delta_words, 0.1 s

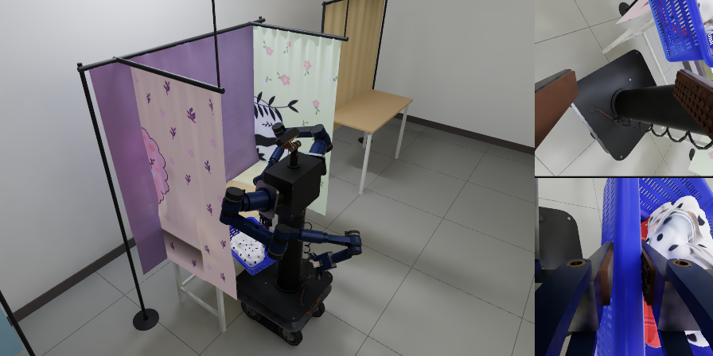R -10 1531 1761, -1 68 -74, -63 -57 -52, 17. L 205 1521 1467, -62 71 34, -23 -58 78, 75. Camera 1625, 0 55 84, 100 0 0

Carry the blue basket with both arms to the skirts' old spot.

R right 0 tipaway 0 close 17 L left 4 up 1 away 12 tipaway 1 ccw 2
